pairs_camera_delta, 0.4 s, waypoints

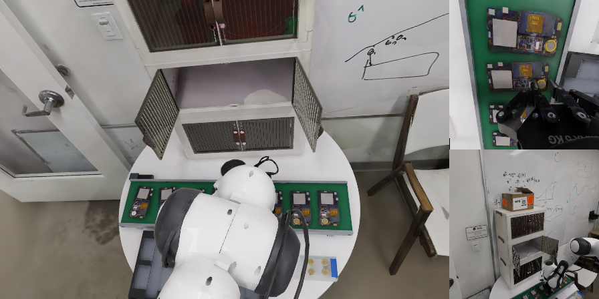R 72 236 1153, 14 53 84, 3 84 -54, 27. Camera 1166, -15 -52 -84

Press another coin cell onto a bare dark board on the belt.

position x=+8 y=-8 z=-30 rotation rx=+1.4 ry=+3.6 rz=+5.2 grip=+3
